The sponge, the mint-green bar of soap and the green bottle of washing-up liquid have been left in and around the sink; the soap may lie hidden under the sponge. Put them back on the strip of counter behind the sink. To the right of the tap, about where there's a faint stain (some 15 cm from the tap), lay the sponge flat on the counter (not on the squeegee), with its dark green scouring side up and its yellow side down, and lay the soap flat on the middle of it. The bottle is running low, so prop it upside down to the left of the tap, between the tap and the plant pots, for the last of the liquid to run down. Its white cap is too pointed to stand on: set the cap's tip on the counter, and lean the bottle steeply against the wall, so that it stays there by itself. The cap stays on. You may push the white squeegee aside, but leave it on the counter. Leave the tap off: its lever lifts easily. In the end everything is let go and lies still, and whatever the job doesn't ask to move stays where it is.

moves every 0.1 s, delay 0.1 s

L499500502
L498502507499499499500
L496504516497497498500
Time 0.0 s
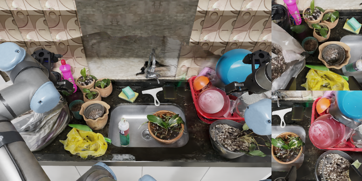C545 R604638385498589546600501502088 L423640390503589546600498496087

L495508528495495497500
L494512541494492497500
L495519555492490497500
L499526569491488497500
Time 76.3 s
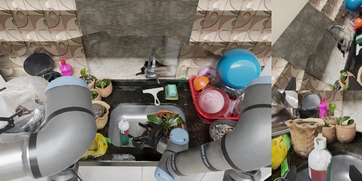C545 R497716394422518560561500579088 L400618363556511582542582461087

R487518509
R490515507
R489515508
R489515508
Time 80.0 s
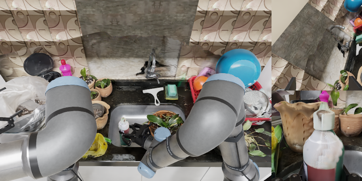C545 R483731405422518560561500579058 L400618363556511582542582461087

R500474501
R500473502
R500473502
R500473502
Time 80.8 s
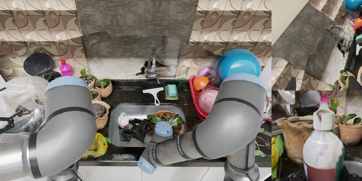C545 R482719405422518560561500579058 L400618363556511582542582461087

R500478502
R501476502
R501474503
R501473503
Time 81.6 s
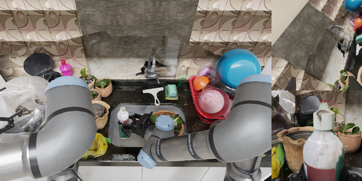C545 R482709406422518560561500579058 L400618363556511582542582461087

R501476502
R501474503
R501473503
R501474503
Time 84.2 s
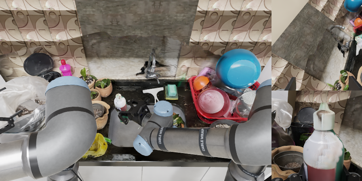C545 R480688414425514565562479576058 L400618363556511582542582461087

R488469547531507476490
R488467549532507474490
R489465551533508473490
R490464551533509471490
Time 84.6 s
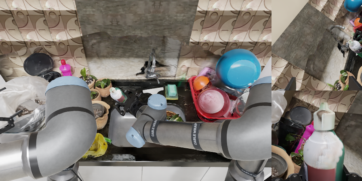C545 R476680425431509572559449563058 L400618363556511582542582461087

R492464551532510470490
R493464550531511469490
R495465549529511469490
R496466547528511470490
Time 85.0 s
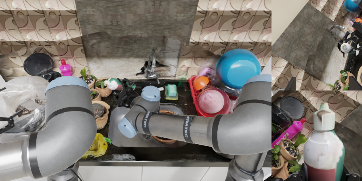C545 R474671438439503579547422540058 L400618363556511582542582461087

R497468544525511471490
R498471540523511472490
R499474536520510474490
R500477531518509477490
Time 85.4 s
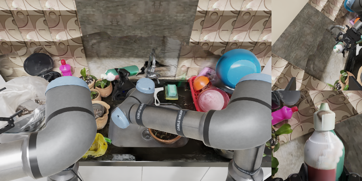C545 R473663448446499584529406517058 L400618363556511582542582461087

R501481527515508480490
R501485521511507484490
R501490515508505488490
R500494510505503493490
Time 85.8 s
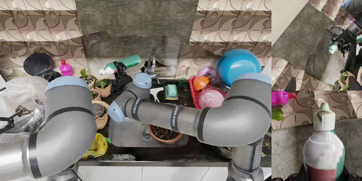C545 R473658455452495588513401502058 L400618363556511582542582461087

R500498506502502496490
R500500503
hold
hold
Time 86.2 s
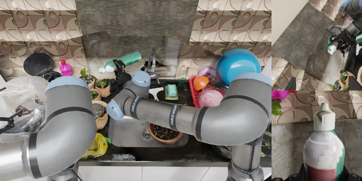C545 R473656457454494588509400499058 L400618363556511582542582461087

R500502500
hold
hold
hold
hold
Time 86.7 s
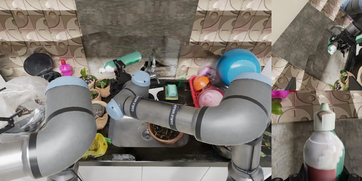C545 R473657457454495589509400499058 L400618363556511582542582461087

hold
R500501500501500499490
R500503502502501497490
R501507506503502493490
R502511510505504488490
R504516515506506482490
R505520519508508477490
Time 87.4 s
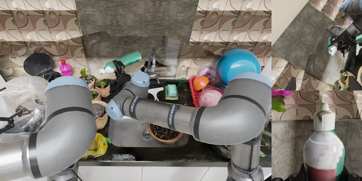C545 R473659458455495589503400496058 L400618363556511582542582461087

R507525523509509472490
R509530525510511468490
R511534527510511464490
R512538529510512460490
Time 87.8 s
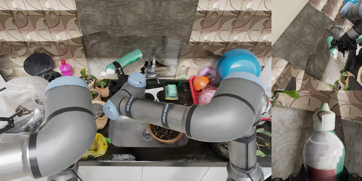C545 R474664463461498592481402489058 L400618363556511582542582461087

R514540530510512457490
R515543530510512455490
R516544529509512454490
R517545528508512453490
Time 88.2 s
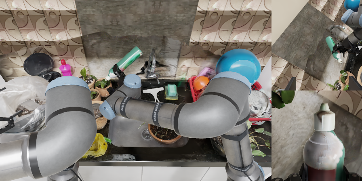C545 R476674470470501595448416484058 L400618363556511582542582461087

R518545527507512453490
R519544526506512453490
R519544524505511454490
R519542522503510456490
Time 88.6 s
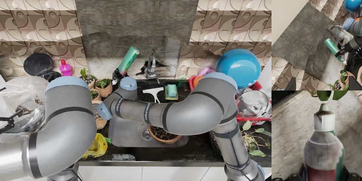C545 R480685477480504598418444486058 L400618363556511582542582461087

R519540519502509459490
R518536517501508463490
R516532514501507467490
R514527512500506471490
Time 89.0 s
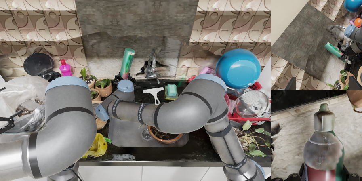C545 R484695481490506599403476491058 L400618363556511582542582461087

R512522509500505477490
R509516507500504483490
R506510505500502489490
R504506503500501494490
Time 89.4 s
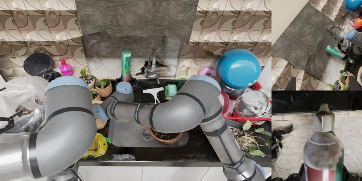C545 R487701484495507600400496495058 L400618363556511582542582461087

R503503502
R502501502
R502500501
hold
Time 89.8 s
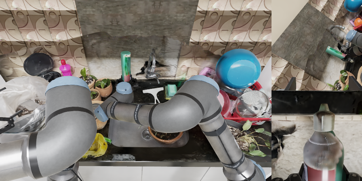C545 R488702484496507600400500496058 L400618363556511582542582461087

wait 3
R501505502500501500490
R501509505
R502513507500503500490
R502515508
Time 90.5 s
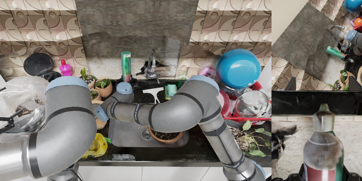C545 R488703485497507600400501496058 L400618363556511582542582461087

R502515508500503500490
R501513506
R501512506
R501511505500502500490
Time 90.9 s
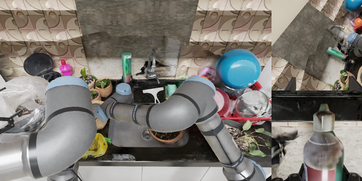C545 R489706487499507600400501499058 L400618363556511582542582461087

R501510505
R501510505
R501509505
R501509505
